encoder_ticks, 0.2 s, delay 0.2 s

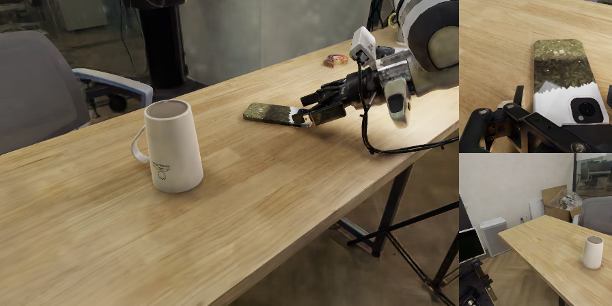R joints -49 63 5 -96 94 125 23, 571 -312 22, 80 40 -45, 44 -90 -2, 84. Camera 209 195 332, 63 -54 -56, -68 -74 -5
1489,2770,2102,954,3114,3469,2315,84

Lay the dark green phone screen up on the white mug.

1498,2792,2101,979,3118,3486,2309,84
